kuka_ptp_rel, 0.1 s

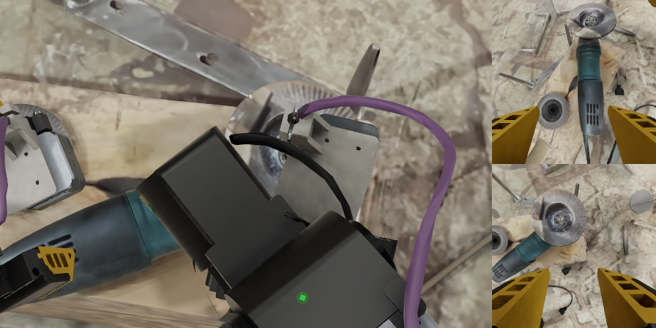R joints 40 110 106 -72 19 52, 351 -35 294, 38 -10 -92, -24 -97 1, 60. L joints -1 99 78 -44 34 60, 399 161 262, 34 -56 -76, -91 -40 -10, 90. Camera 168 -1 1091, 29 1 -96, 1 -100 -1

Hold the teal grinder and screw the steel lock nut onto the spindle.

R: PTP_REL {A1 0.00, A2 -0.02, A3 -0.04, A4 0.09, A5 0.00, A6 0.15}
R: GRIP(59.5)
L: PTP_REL {A1 -0.07, A2 -0.10, A3 -0.25, A4 0.36, A5 -0.02, A6 -0.09}
L: GRIP(90.9)
